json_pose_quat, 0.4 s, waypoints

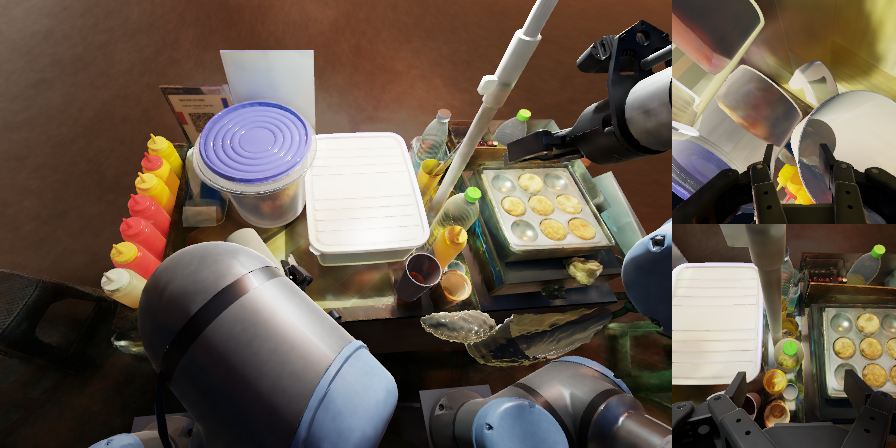R 379 -356 413, 48 0 -88, 2 -100 1, 88. L 346 78 89, 88 31 -35, -47 63 -62, 44. Camera 77 -6 758, 50 -7 -86, -8 -100 4
{"right": {"position": [0.379, -0.356, 0.413], "rotation": [0.004, 0.969, 0.010, 0.246], "gripper": 0.088}, "left": {"position": [0.346, 0.078, 0.089], "rotation": [0.558, -0.418, 0.708, -0.112], "gripper": 0.044}}

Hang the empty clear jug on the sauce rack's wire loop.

{"left": {"position": [0.349, 0.080, 0.087], "rotation": [0.557, -0.421, 0.707, -0.112], "gripper": 0.004}}
